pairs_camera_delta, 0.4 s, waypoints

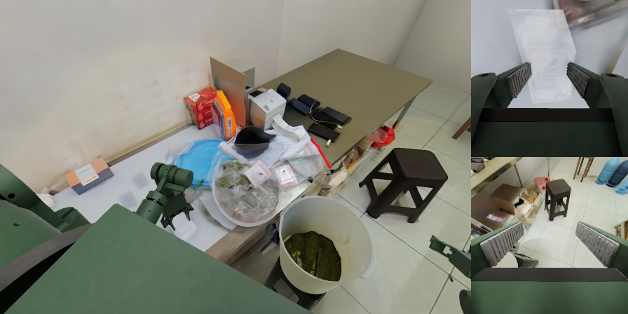R 691 285 725, 38 -2 92, 87 35 -35, 85. L -228 277 938, 2 68 73, 79 -46 40, 61. Base. Head 26 48. Camera 888, -3 -68 -73

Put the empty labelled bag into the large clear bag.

R: position x=+0 y=+0 z=+0 | L: position x=+9 y=-97 z=-96 rotation rx=+0.2 ry=+15.3 rz=+11.6 grip=-4 | base forward=+0 left=+0 turn_left=+0.0 | head pan=-0.1 tilt=+0.0
